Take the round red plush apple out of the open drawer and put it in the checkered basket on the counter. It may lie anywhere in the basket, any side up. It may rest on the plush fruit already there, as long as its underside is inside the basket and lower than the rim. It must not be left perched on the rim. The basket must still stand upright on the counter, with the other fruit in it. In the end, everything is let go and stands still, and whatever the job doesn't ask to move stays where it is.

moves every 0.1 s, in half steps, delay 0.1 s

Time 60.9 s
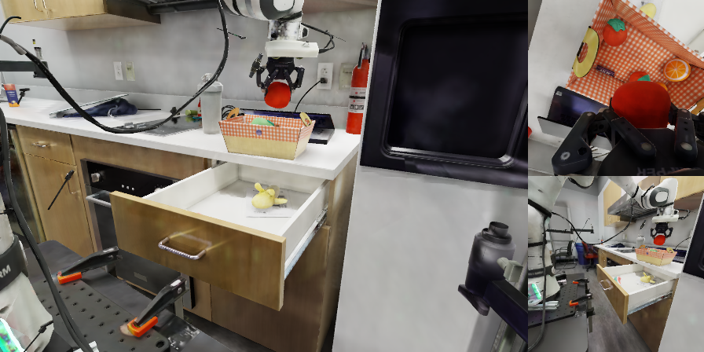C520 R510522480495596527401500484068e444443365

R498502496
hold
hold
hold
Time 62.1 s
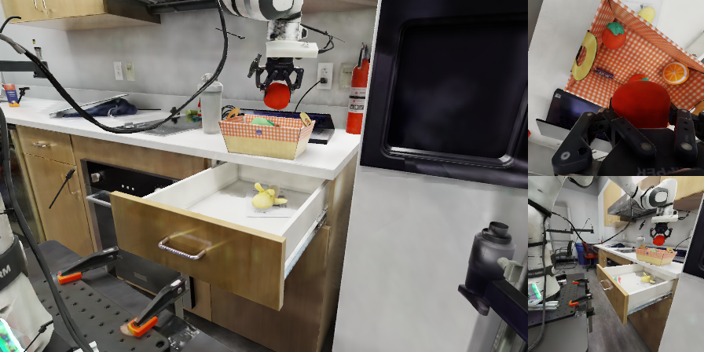C520 R509525478496597524401500483068e443442365

R488590476482504494490
R492594484483504493490
R500588493485504494490
R504582501489502494490
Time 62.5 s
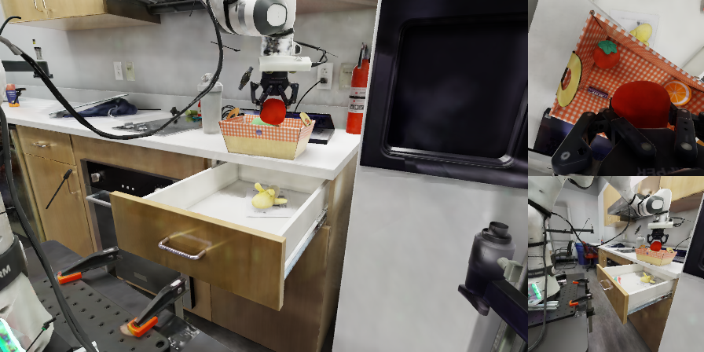C520 R506537474499599515401501484068e442443367

R508570506495502496490
R511560508
R511550508
R511540508
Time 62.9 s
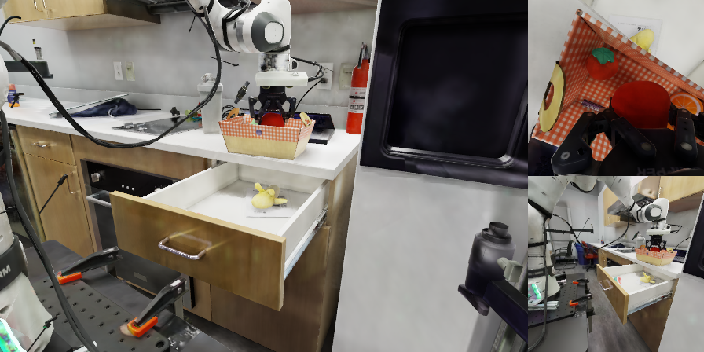C520 R506546473500599512401502485068e442446370

R508534509
R507530510
R507530510
R506530512
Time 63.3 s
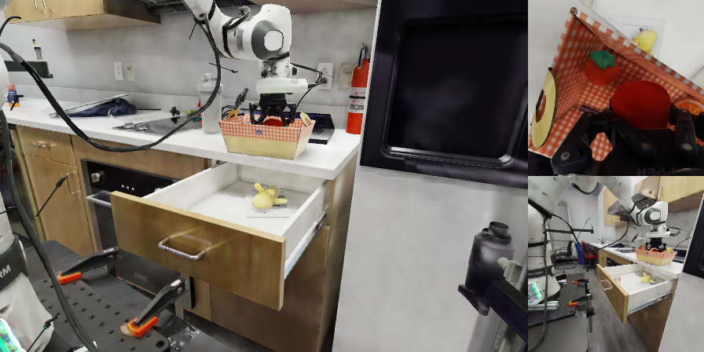C520 R506550473500599512401502485068e443447371

R506530512
R506526512
R504520511
R503514512
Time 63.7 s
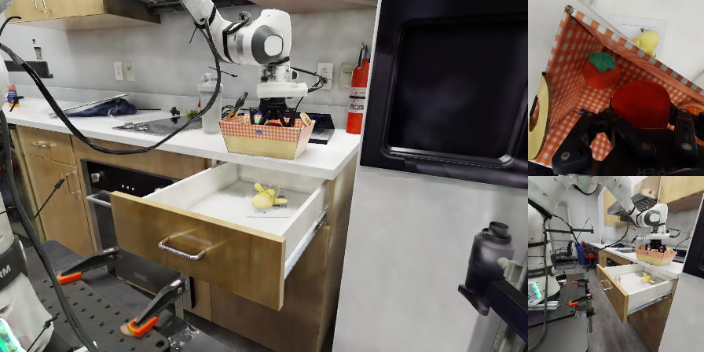C520 R507552473501599511401502485067e443447371

R503510512
R503510512
R503510512
R503510512
R503508510
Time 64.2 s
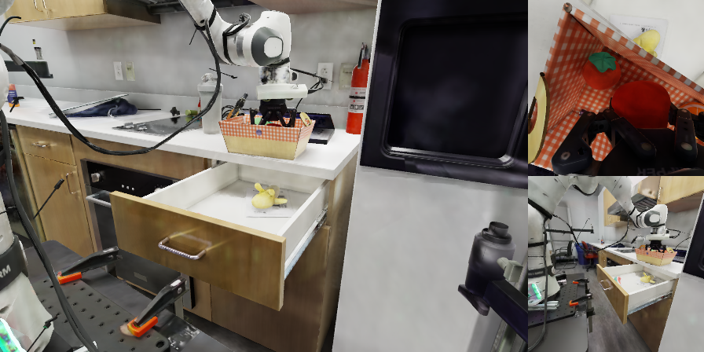C520 R507553473501599512401503485067e443448372

R501504508
R501500508
R501496508
R500496507
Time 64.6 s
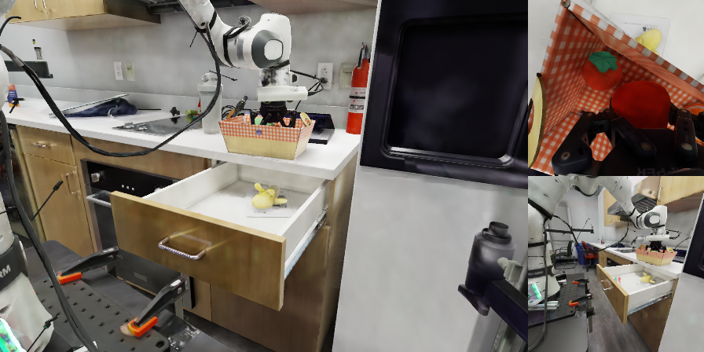C520 R507554474501599512401503485067e443449372

R499498504
hold
hold
R498500496
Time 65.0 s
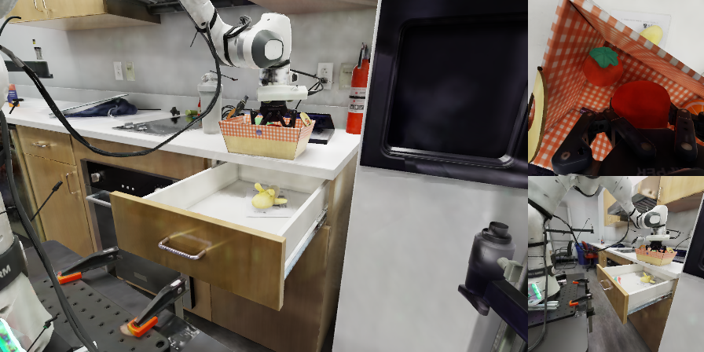C520 R507554475501599513401503486067e443449372

R498500496
R498498496
R498498496
R498498496
R498498496
hold
R500498497500500500521
R501498498500500500521
R500498497500500500521
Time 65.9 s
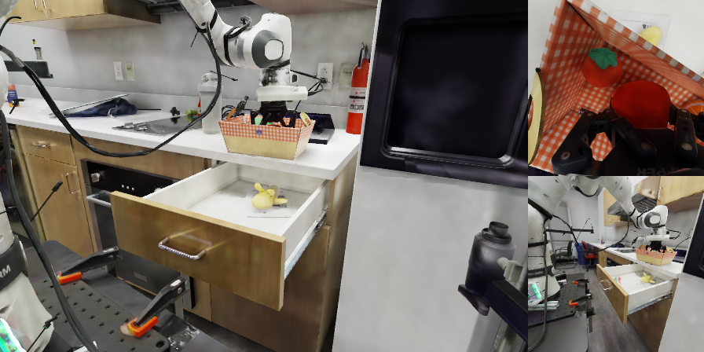C520 R507554474501599513401503486074e444449372

R500498497500498500514
hold
hold
hold
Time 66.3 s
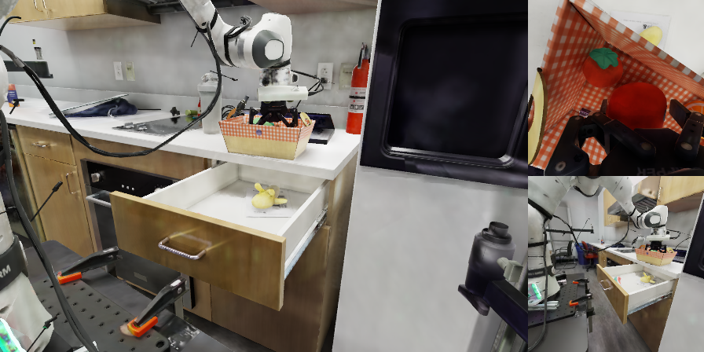C520 R507554474501599513401503485088e444449372

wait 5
R498474496
R499450492
R498416489
R500392487
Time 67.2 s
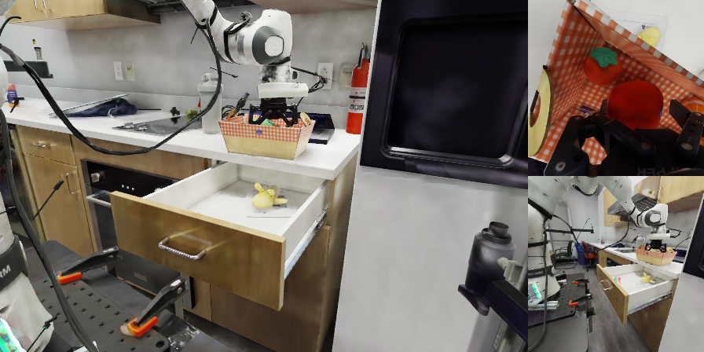C520 R507549474500599513401502485088e443447370

R502376487
R505372486
R507372488
R510376490496502495500
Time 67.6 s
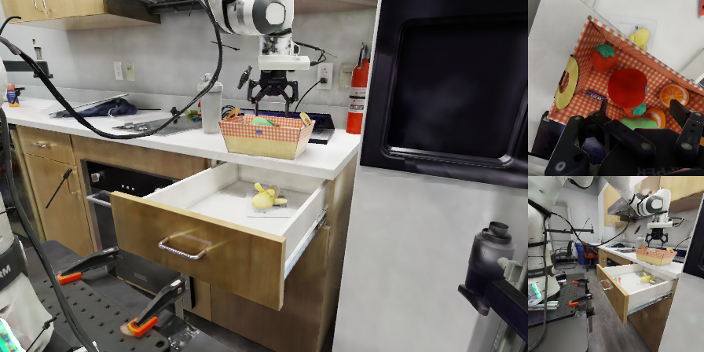C520 R506529473498599514401501484088e441441365

R512416494496504495500
R512458497496504495500
R514492498496506495500
R514510501495506494500
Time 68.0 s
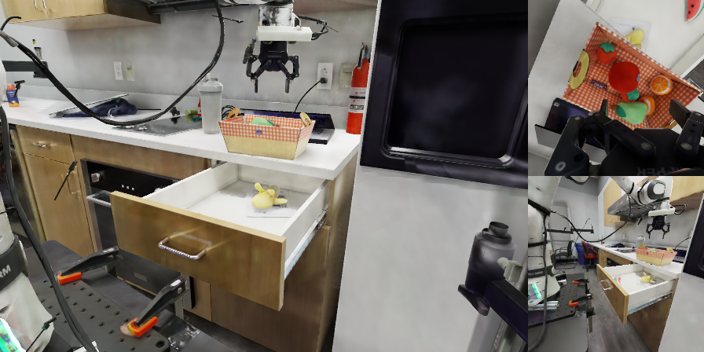C520 R505517472498599515402501483088e440438362

R514512501495506494500
R514512501495506494500
R512510504495504496500
R508508506
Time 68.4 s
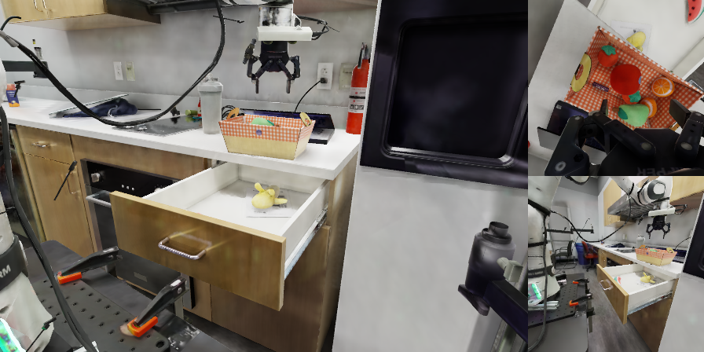C520 R506518471500599513401502484088e440439363

R507502508
R504498505
R500496503
hold
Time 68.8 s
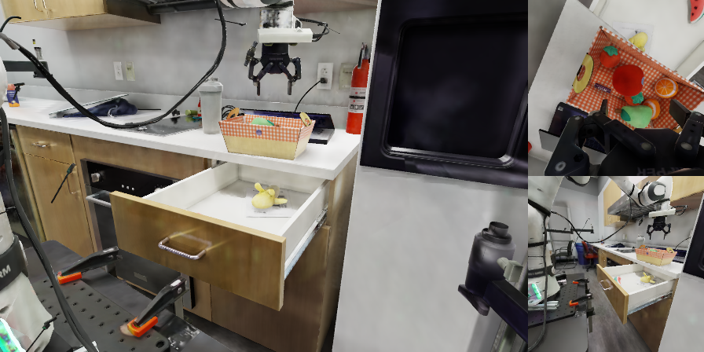C520 R507519472501599512401503485088e440440364

hold
hold
hold
hold
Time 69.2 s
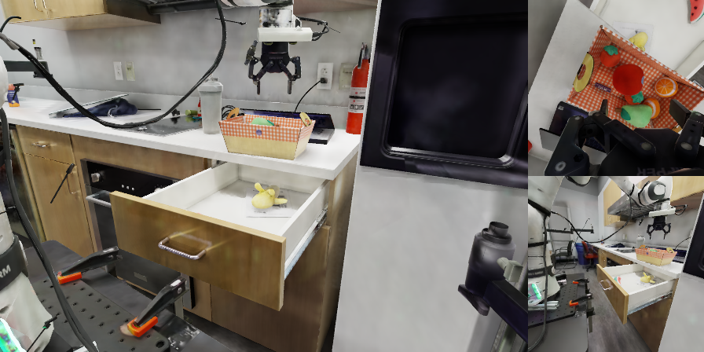C520 R507518472501599512401503485088e440440364

hold
hold
hold
hold
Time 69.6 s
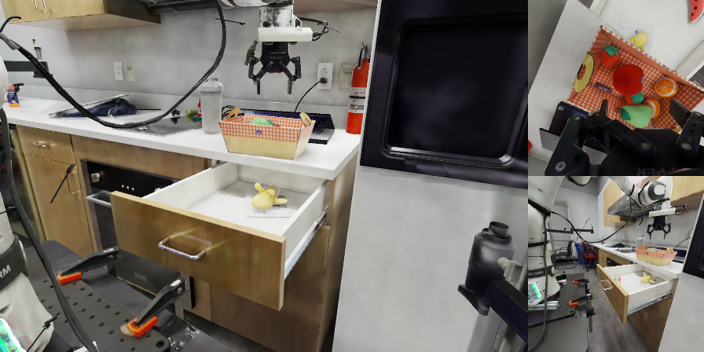C520 R507518472501599512401503485088e440440364

hold
hold
hold
hold
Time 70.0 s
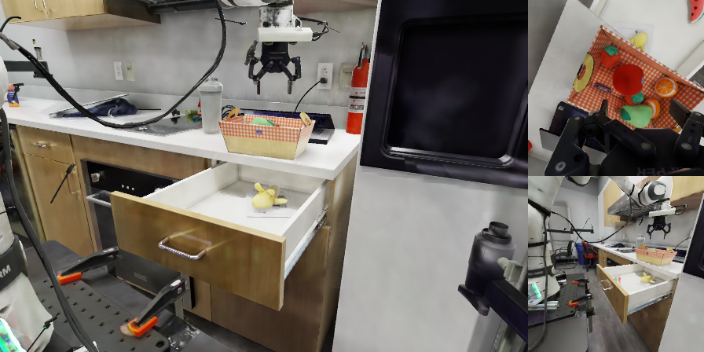C520 R507518472501599512401503485088e440440364

hold
hold
hold
hold
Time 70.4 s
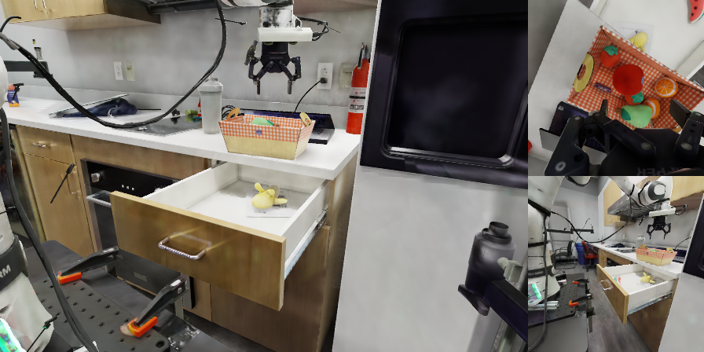C520 R507518472501599512401503485088e440440364

done
